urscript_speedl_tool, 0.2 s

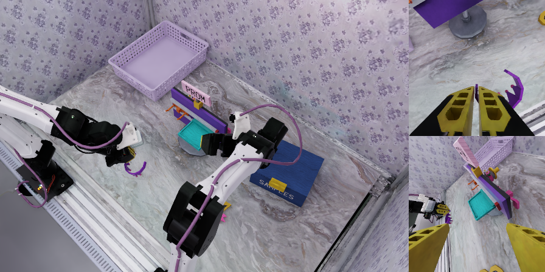R 39 852 569, -56 52 64, 81 48 32, 92. L -238 952 584, 52 82 25, 32 8 -94, 4. Camera 1057, 0 82 57, 100 1 0

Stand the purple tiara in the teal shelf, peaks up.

speedl(in_tool([-0.126, -0.125, 0.011, 0.25, 0.20, 1.47]), a=5) # right
rq_move(1) # right
speedl(in_tool([0.043, 0.067, -0.043, -0.37, 0.65, -1.25]), a=5) # left
rq_move(255) # left
